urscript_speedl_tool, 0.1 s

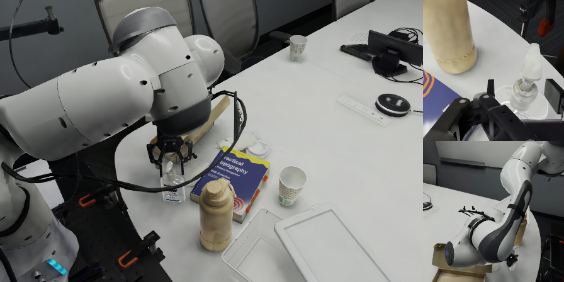R -119 756 627, 9 59 -80, -99 0 -11, 60. Camera 888, 0 70 71, 100 0 0

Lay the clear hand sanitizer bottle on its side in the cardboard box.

speedl(in_tool([0.002, -0.002, 0.003, 0.00, 0.00, 0.00]), a=5)
rq_move(197)
